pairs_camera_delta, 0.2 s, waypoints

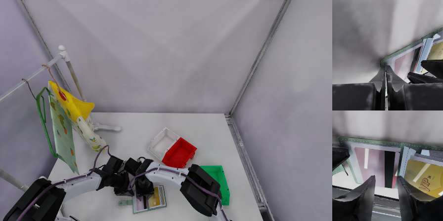R -110 432 777, -16 70 69, 97 -3 26, 31. L -176 424 799, 50 53 69, 85 -45 -27, 0. Camera 893, 3 -68 -73

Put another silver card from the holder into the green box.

R: position x=+1 y=+2 z=+4 rotation rx=+0.0 ry=-0.1 rz=+0.1 grip=+1 | L: position x=+0 y=+3 z=+0 rotation rx=-0.5 ry=-0.1 rz=+0.3
